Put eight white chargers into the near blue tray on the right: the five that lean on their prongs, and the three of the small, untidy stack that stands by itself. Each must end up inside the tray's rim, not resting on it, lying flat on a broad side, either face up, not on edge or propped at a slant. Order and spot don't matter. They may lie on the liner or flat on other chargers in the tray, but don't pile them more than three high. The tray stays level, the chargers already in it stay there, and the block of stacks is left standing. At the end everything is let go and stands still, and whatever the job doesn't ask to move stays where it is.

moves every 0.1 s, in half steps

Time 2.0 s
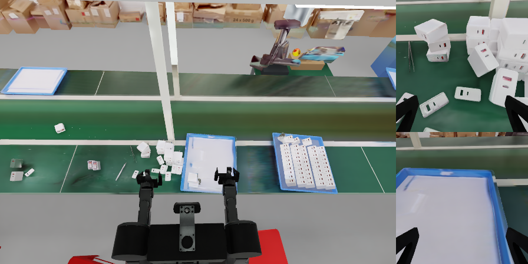C555 R548806395498533594600502502099e561807274 L433813390498540592600503501099e425807270

L504496501499504504486
R497498503 L504496504495504509486
R496498502 L506492506490512519494
L509486508488518524500
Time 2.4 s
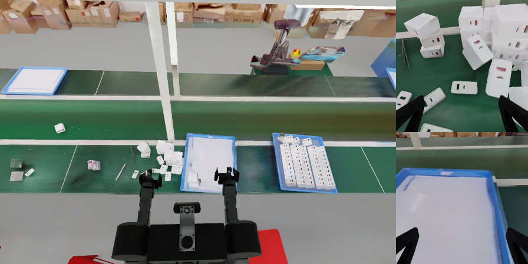C555 R548806395498533594600502502099e561807274 L436815389501547588599510494085e423806271

L502478513489520529500
L502474516491520530500
L500482511488522530500
L503484511488522527500
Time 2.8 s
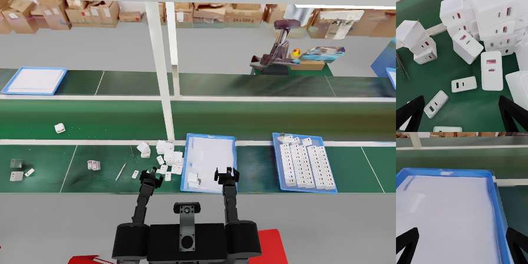C555 R548806395498533594600502502099e561807274 L438814390505557582593528475085e413803277

L499482513489520529500
L502482513488522527500
L499482513488522527500
L497482514489522526500
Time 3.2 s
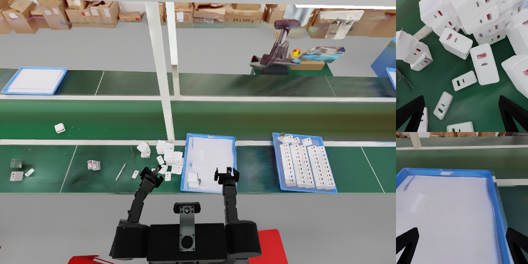C555 R548806395498533594600502502099e561807274 L439813390506567574580541456085e404799285

L500486511488522527500
L499488510486522526500
L499488513488524524500
L495490514488522527500
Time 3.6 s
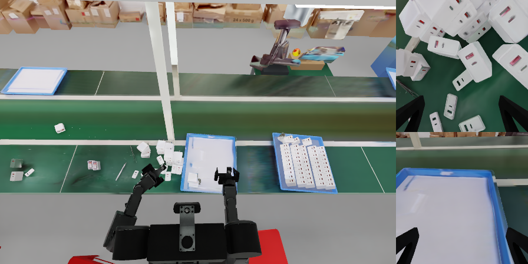C555 R548806395498533594600502502099e561807274 L441811390507574567563548439085e398795293

L493494513485522527500
L497494514485524524500
L495494514488522524500
L495494514488522524500
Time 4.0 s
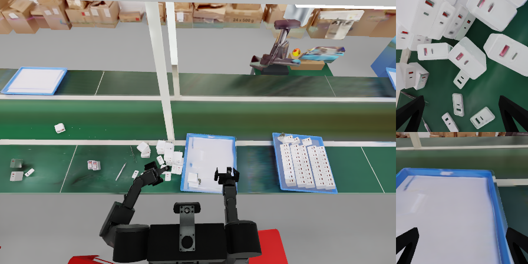C555 R548806395498533594600502502099e561807274 L442811390505583555538550422085e393788305

L497496511488524524500
L495494517489524526500
L496496516489526523500
L498496517491526521500e481452557
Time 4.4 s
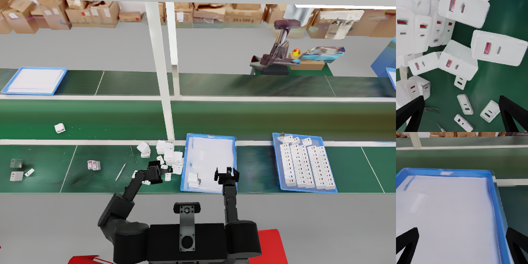C555 R548806395498533594600502502099e561807274 L444811390503588548515547413085e391783313

L498498517492528523500e481450554
L495498517496530524500
L502500518499528521500
L505502518500526520500
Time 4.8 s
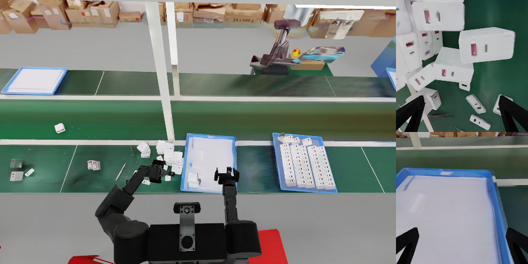C555 R548806395498533594600502502099e561807274 L446812391500590544483543411085e389775322

L502500518502514513500
L502500518503506506500
L505504515503506506500e500486517
L505504515503506506500e503486520
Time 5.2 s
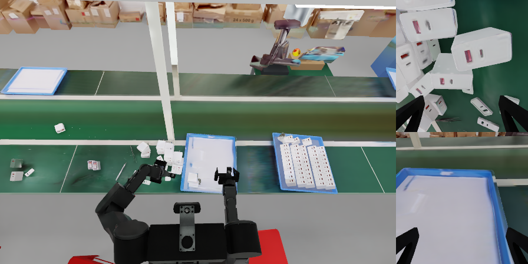C555 R548806395498533594600502502099e561807274 L447814392499590544474542413085e389773325

L505500518504506507500
L502502518504504507500
L503500514
L502494513
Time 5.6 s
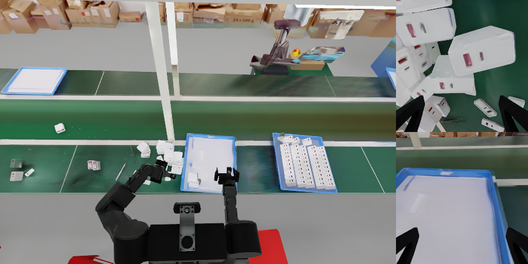C555 R548806395498533595600502502099e561807274 L447815393498589545470542414085e390772327

L503492514
L503492514
L504494510
L502498504
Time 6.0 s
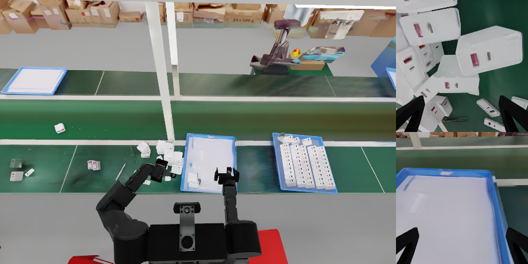C555 R548806395498533595600502502099e561807274 L448815394498589545470543415085e390772328

hold
hold
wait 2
L503504503
L506508506
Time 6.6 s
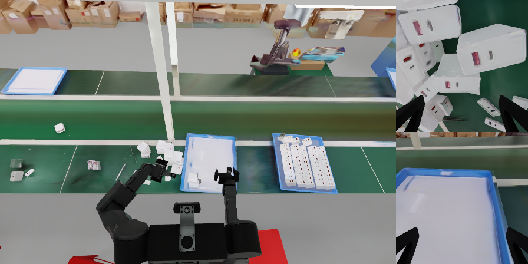C555 R548806395498533595600502502099e561807274 L447815395497589546470543415085e390772328

L509512505
L509512505
L504514504
L504516504
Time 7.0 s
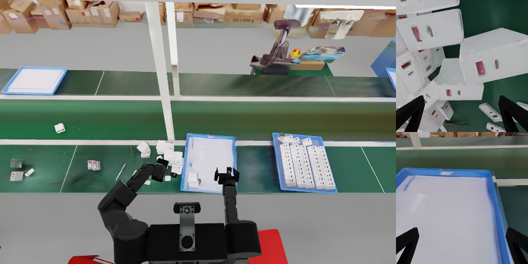C555 R548806395498533595600502502099e561807274 L448817396497589546470543415085e392772329

L503516503
L504516504
L504516504
L504516504
